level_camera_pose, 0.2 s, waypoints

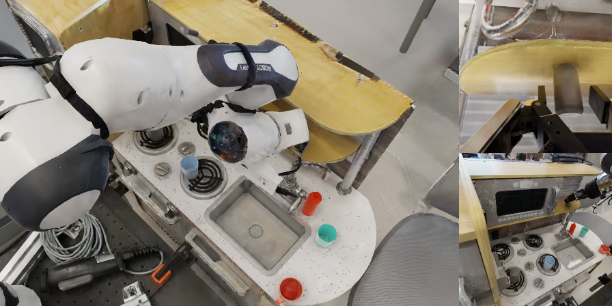R 141 868 537, 41 74 53, -79 0 61, 50. Camera 1149, 0 88 48, 100 0 0
R535717384541574553421500561050

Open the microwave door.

R530715379541574553421500561050
